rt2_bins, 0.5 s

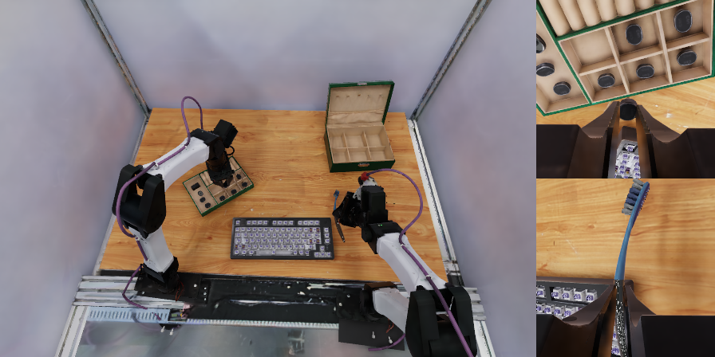R 271 -198 70, 65 35 -67, 7 -91 -41, 9. L 332 187 85, 22 7 -97, 43 -90 3, 15. Camera -146 -47 954, 50 9 -86, 13 -99 -3

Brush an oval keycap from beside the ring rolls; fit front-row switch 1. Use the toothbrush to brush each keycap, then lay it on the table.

0 134 154 139 169 129 145 255 123 98 142 119 119 92 255
